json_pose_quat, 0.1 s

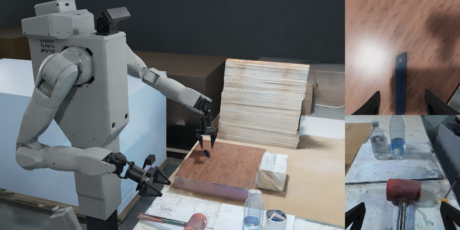R 448 -236 176, 94 2 -33, 2 -100 -2, 89. L 453 341 104, 15 -27 -95, -86 -50 1, 53. Base. Camera 936 -1400 935, -34 88 -34, 93 36 0
{"right": {"position": [0.448, -0.236, 0.176], "rotation": [0.013, -0.816, -0.002, -0.578], "gripper": 0.089}, "left": {"position": [0.453, 0.341, 0.104], "rotation": [0.079, 0.857, -0.492, 0.132], "gripper": 0.053}, "base": [0.000, 0.000, 0.000]}

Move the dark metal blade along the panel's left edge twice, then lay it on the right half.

{"left": {"position": [0.454, 0.343, 0.103], "rotation": [0.079, 0.856, -0.493, 0.132]}}
